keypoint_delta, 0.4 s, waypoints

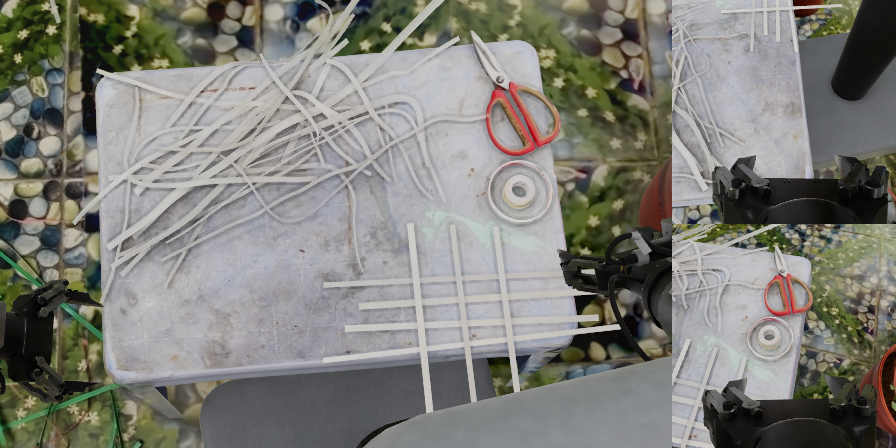R 308 973 205, -15 87 46, 95 0 30, 87. L -279 979 85, 47 88 1, 2 0 -100, 87. Camera 1121, 0 97 23, 100 0 0

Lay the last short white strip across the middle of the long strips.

R508496505496501501504499503 L500499500501501497499501506
